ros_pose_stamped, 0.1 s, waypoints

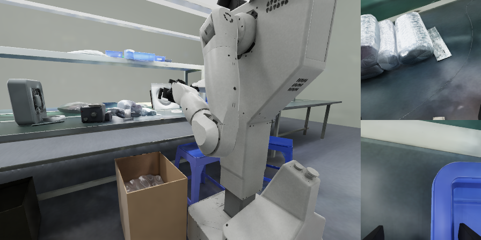R 783 -94 60, 60 13 -79, 19 -98 -1, 57. L 443 259 144, 94 3 -35, -8 -95 -30, 90. Camera -498 652 206, 86 -47 -20, -48 -88 0
right_pose: {position: {x: 0.7830, y: -0.0940, z: 0.0595}, orientation: {x: -0.941, y: -0.090, z: -0.324, w: 0.036}}
right_gripper: {position: 0.0574}
left_pose: {position: {x: 0.4428, y: 0.2591, z: 0.1442}, orientation: {x: -0.812, y: 0.119, z: -0.563, w: 0.099}}
left_gripper: {position: 0.0897}

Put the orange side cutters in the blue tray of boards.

right_pose: {position: {x: 0.7860, y: -0.0976, z: 0.0962}, orientation: {x: -0.941, y: -0.091, z: -0.324, w: 0.027}}
right_gripper: {position: 0.0590}
left_gripper: {position: 0.0894}
